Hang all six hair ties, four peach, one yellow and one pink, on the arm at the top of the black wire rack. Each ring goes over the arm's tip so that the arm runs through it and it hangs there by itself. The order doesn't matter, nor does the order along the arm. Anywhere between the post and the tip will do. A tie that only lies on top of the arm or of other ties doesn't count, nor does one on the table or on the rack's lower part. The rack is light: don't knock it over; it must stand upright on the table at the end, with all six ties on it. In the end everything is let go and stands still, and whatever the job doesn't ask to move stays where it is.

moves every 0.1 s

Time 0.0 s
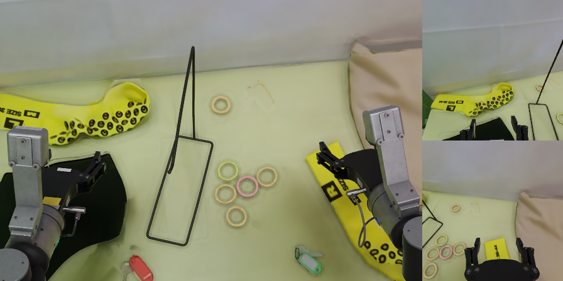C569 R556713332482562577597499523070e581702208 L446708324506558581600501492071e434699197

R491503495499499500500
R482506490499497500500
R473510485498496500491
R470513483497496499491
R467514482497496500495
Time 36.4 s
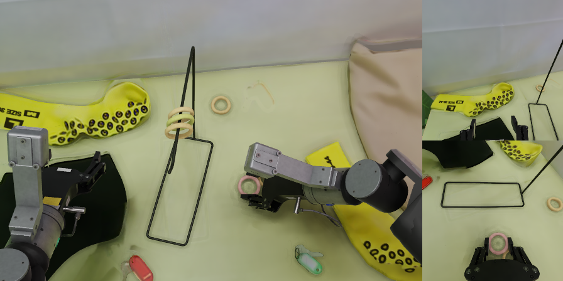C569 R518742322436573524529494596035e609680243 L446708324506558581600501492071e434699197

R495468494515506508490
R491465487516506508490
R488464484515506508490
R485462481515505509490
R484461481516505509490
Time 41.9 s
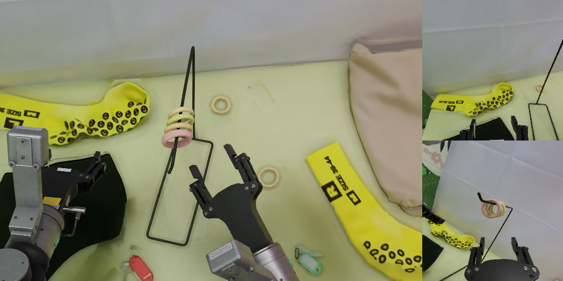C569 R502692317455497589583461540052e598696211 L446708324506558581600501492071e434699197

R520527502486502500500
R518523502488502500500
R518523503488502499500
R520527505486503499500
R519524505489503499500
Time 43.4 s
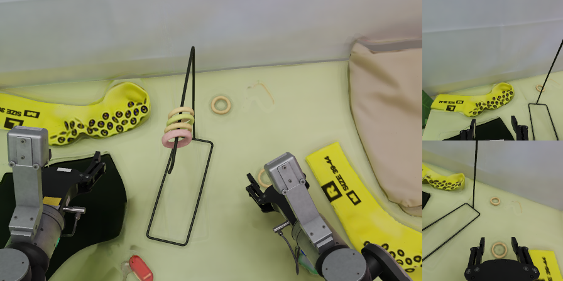C569 R525730325466557575588492546052e597696212 L446708324506558581600501492071e434699197

R505514504491502500500
R504511504493502500500
R503509503494501500500
R502508502495501500500
R502505502497501500500
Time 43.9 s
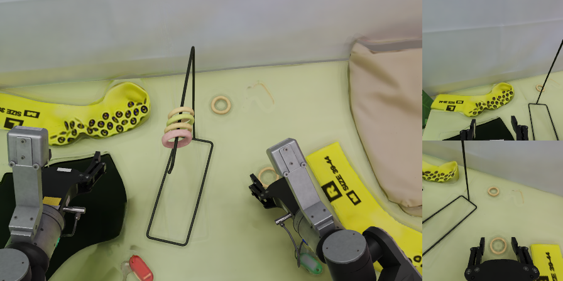C569 R527735326468565568589497545052e594698215 L446708324506558581600501492071e434699197

R501505501496500500500
R502507500495501500500
R502506501495501500500
R501506501496501500500
R501502502
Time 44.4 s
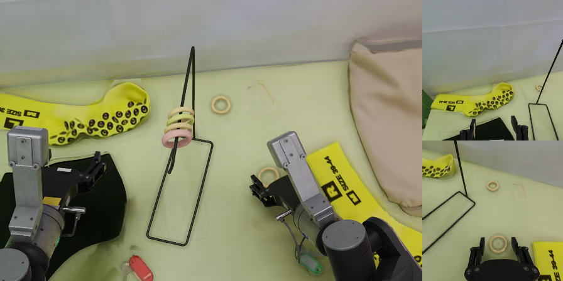C569 R527738326468570564590500544052e592698217 L446708324506558581600501492071e434699197

hold
hold
hold
R501507500497500498500
R501513500494500497500
R500515501494500498500
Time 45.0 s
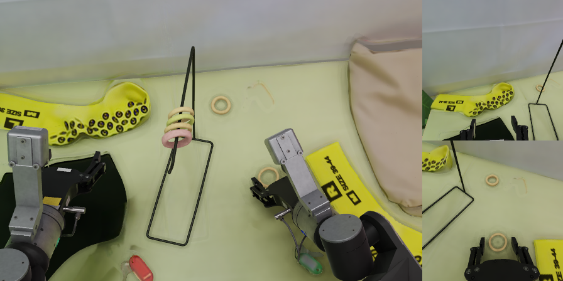C569 R528742326470575560590500544052e591699219 L446708324506558581600501492071e434699197

R500515502496500498500
R500512500
R499508499
R499504500500500500472e505498504
R500503499499500500472e505498504
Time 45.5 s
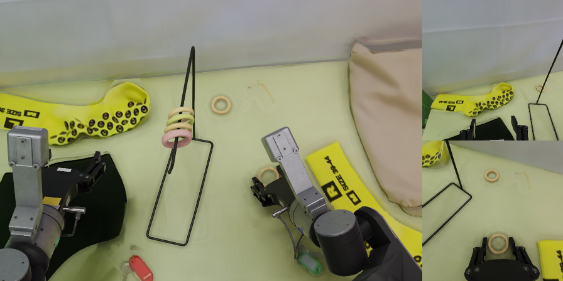C569 R528746327471576558590501543039e591699222 L446708324506558581600501492071e434699197

R502503498499499499482
R501503498499499499490
R501503498500500499490
R501503499500500499490
R500496498503499500490
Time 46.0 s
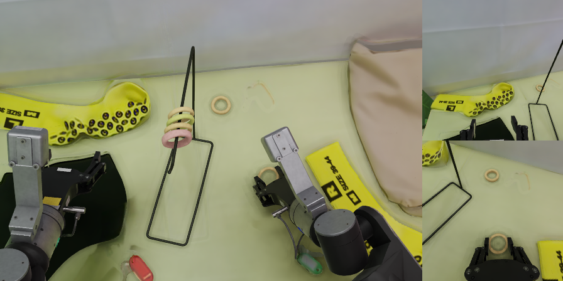C569 R528745327471576558590500544035e592698221 L446708324506558581600501492071e434699197

R499490497506499500490
R495477495513498500490
R491467493517497501490
R487464487517496501490
R484463485518496500490
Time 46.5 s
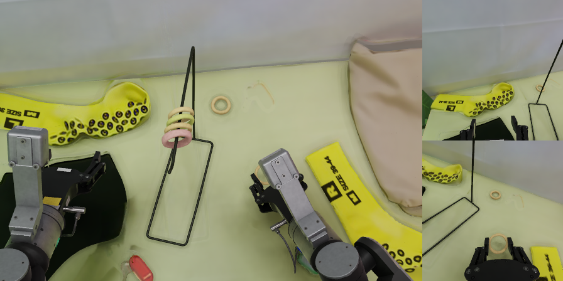C569 R524731324468558575588489546035e598696214 L446708324506558581600501492071e434699197

R479461481518496501490
R477460479517496501490
R474458478518496501490
R472457477518496502490
R471459475517495502490
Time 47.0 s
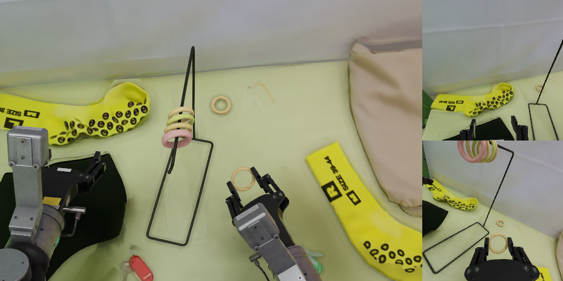C569 R514712316463533587586475546035e601694207 L446708324506558581600501492071e434699197

R471458476517496501490
R471459477518496501490
R470458478518496502490
R471460481517496502490
R472459483518496503490
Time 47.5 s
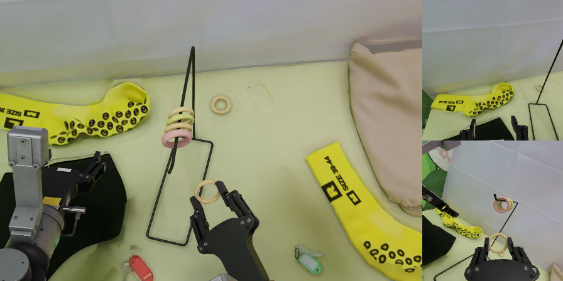C569 R499690304457501590583460540035e599695207 L446708324506558581600501492071e434699197

R475462486518496502490
R477465488518496501490
R481467493519496502490e491505510
R484470497518496502490e491505511
R490479500514498501490
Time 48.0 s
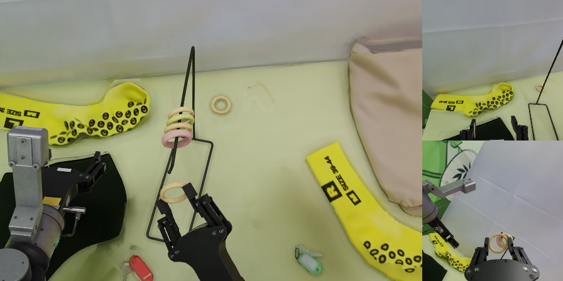C569 R489674299451472583581450531035e595697212 L446708324506558581600501492071e434699197

R494484501511498501490
R497491501505499501490
R499495501
R499496500
R500496500
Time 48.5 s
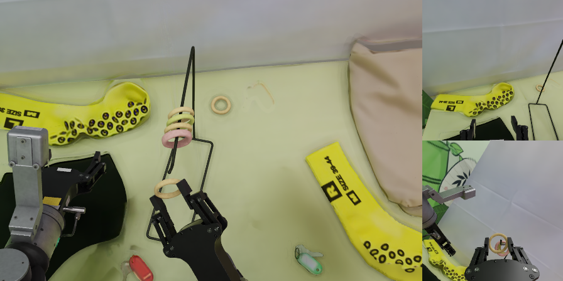C569 R488672300450467580581449529035e595698214 L446708324506558581600501492071e434699197

R500496500
R500496500
R500497500
R500498499
hold
hold
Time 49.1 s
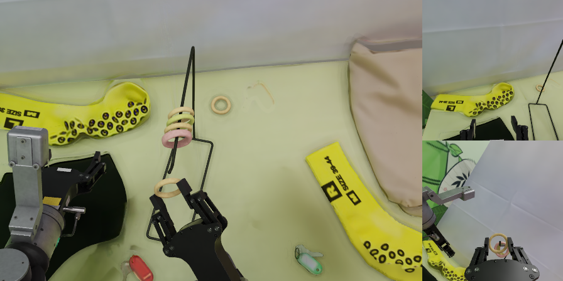C569 R488671300451466580581449529035e594698215 L446708324506558581600501492071e434699197

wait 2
R500501506
R500502512
R500506520
R501507523
R501505518
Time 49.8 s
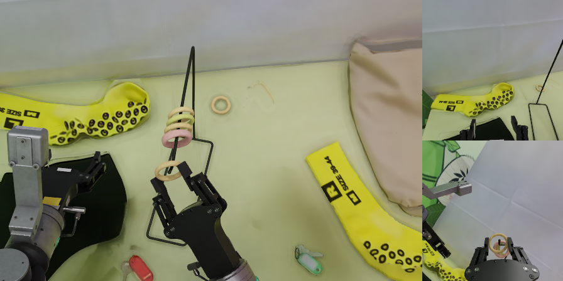C569 R488673307451466580581450529035e593698218 L446708324506558581600501492071e434699197

R501504515
R501505513
R502505512
R502504510
R501504509
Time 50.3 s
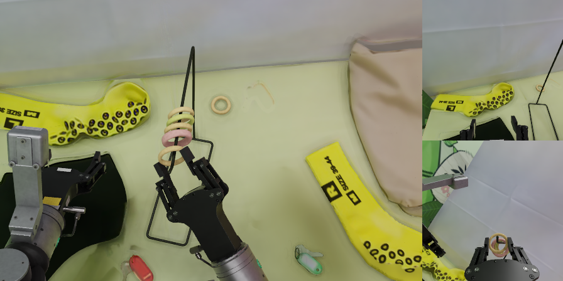C569 R488675312451466580581450529035e592698220 L446708324506558581600501492071e434699197

R501503508500500499518
R501503508500500499518
R501503508500500500513
R501503506
R501502503
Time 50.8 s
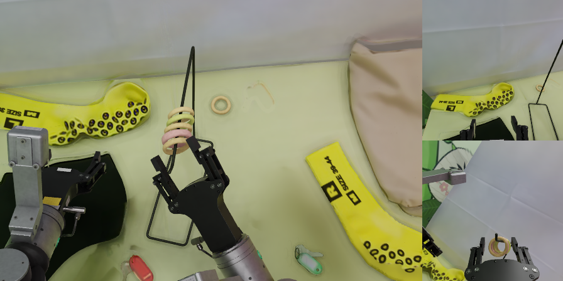C569 R489676315451466580581449529052e592698222 L446708324506558581600501492071e434699197

R500501502
R500501502
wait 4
R504506499496500500500
R508511497492501500500
R515520497487503499500
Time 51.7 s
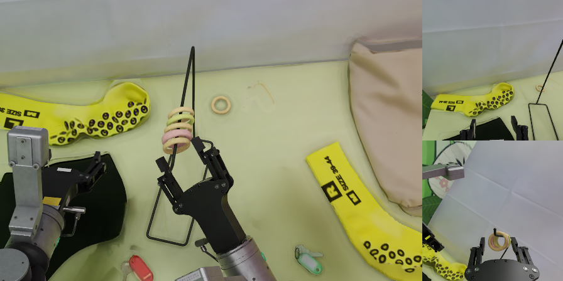C569 R491679315452473583582452532052e593698220 L446708324506558581600501492071e434699197

R519527499483503500500
R520529505482503500500
R519529511483503499500
R513519509489502500500
R511518512490502500500
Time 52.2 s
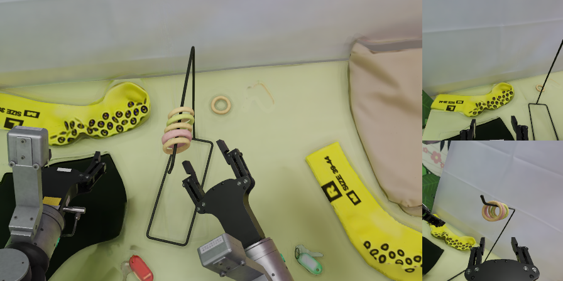C569 R499692319455497589583462540052e596697215 L446708324506558581600501492071e434699197

R512524518487502500500
R512522519489502500500
R510520522490503499500
R508523525488503499500
R508521527488502500500
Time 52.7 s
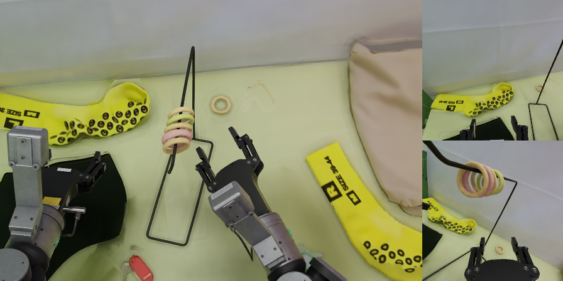C569 R504705330459519589584471545052e593698219 L446708324506558581600501492071e434699197

R505511517494501500500
R504511518494502500500
R503520523490502500500
R505521529489503500500
R503512520494502500500
